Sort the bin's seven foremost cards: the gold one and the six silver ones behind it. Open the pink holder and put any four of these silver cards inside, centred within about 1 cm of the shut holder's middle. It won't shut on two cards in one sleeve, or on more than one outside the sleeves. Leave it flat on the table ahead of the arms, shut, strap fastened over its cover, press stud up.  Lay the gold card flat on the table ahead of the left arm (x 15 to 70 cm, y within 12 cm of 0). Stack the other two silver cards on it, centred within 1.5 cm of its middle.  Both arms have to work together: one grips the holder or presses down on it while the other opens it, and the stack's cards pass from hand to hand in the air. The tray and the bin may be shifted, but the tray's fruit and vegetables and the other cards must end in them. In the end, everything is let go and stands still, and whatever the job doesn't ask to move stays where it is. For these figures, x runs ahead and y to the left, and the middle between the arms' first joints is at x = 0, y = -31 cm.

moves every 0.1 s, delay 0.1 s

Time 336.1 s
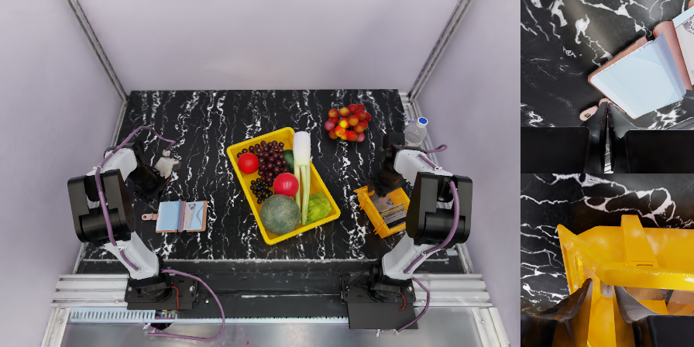C560 R592734368520597513539504408019 L416733357520598502583484447000

R490497536512501505500
R493497530512501505500
R495497525512500505500
R498497519511500504500
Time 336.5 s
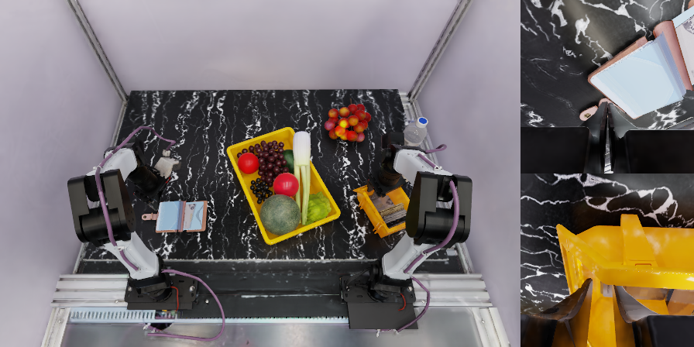C560 R592734368520597513538504408019 L416733357520598502583484447000

R500497514511500504500
R501498509511500504500
R503497505511500504500
R502495507509499503500
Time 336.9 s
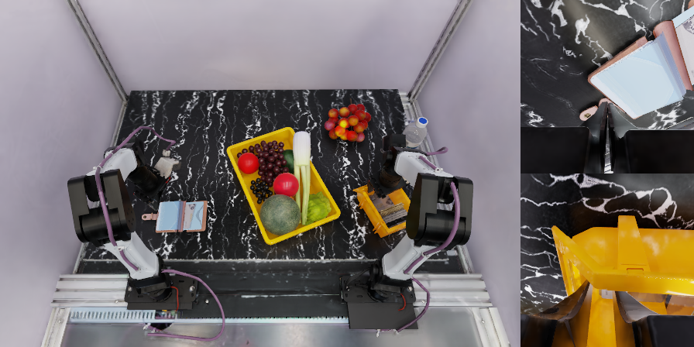C560 R592734367519597515537507407019 L416733357520598502583484447000

R500495510508498503500
R497496513508497503500
R497497513507497503500
R497497513507498502500
